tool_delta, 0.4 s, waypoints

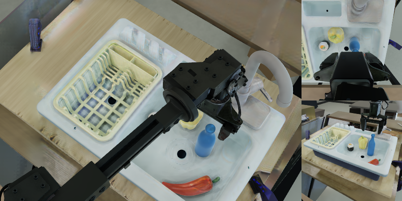R 91 577 248, 0 100 -2, 81 -1 -59, 56. Camera 710, 0 90 44, 100 0 0

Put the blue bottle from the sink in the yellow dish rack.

R502508501499502500500
